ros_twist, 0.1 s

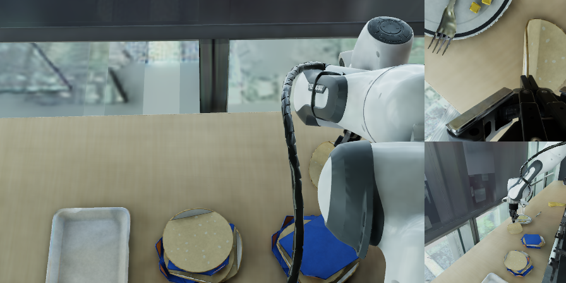R 694 -84 73, 0 0 -100, -81 59 1, 3. Camera -10 190 1211, 53 0 -85, -1 -100 0

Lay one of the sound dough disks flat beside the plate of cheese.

twist: {linear: {x: 0.004, y: -0.005, z: -0.005}, angular: {x: 0.00, y: 0.00, z: 0.00}}
gripper: {position: 0.003}
